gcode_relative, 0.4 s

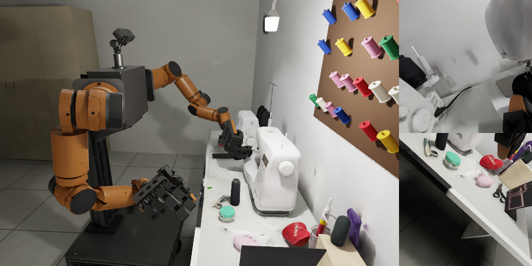R 343 -542 195, 79 3 -61, -3 100 1, 150, tips -94 -46 167, -184 -207 116, -160 -231 112, -38 -91 42, -19 -109 35. L 590 67 147, 87 19 -46, 33 -91 24, 41, tips -91 74 149, -111 132 146, -71 132 148, -37 91 43, -19 109 34. Camera 456 -1215 715, -10 93 -34, 99 10 0

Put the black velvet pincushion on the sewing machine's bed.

T2 G91 G1 X15.3 Y22.1 Z0.0 A1.0 B0.6 C0.6 S39.1
